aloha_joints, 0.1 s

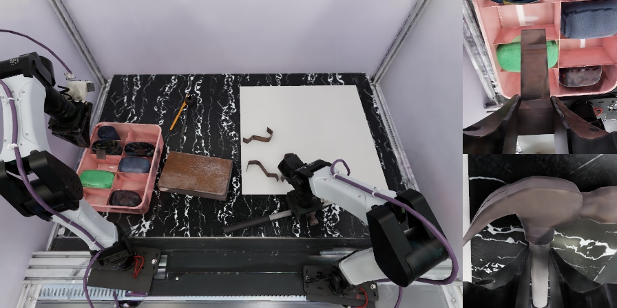R joints 33 88 46 -51 13 103, 192 -184 20, 8 -21 -97, -94 -35 0, 17. L joints 26 99 105 -89 7 27, 264 438 222, 16 -5 -99, -2 -100 4, 30. Camera -107 -28 852, 50 7 -86, 11 -99 -1
[0.461, 1.722, 1.832, -1.559, 0.116, 0.478, 0.34, 0.577, 1.531, 0.800, -0.896, 0.220, 1.801, 0.20]

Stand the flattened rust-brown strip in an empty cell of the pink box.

[0.469, 1.741, 1.860, -1.564, 0.066, 0.467, 0.00, 0.577, 1.531, 0.800, -0.896, 0.220, 1.801, 0.00]
